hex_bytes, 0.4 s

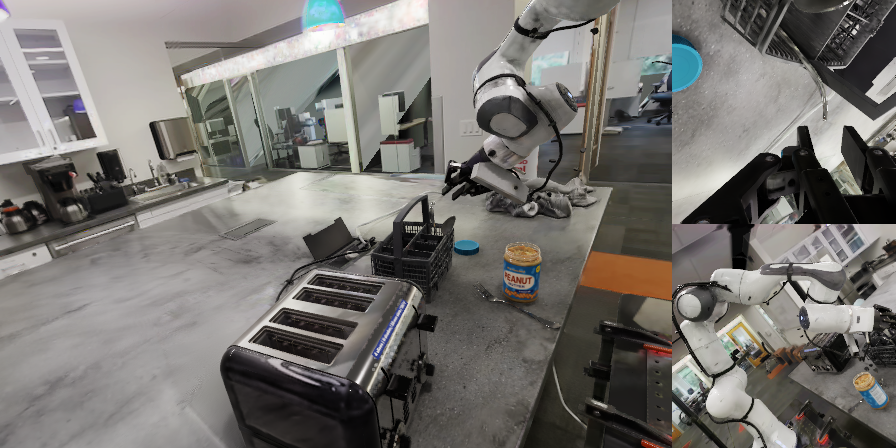R 270 294 894, -48 66 58, -83 -56 -4, 29. Camera 502, -5 35 93, 99 14 0

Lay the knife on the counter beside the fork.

7FC8017FE7F98057F6AD6
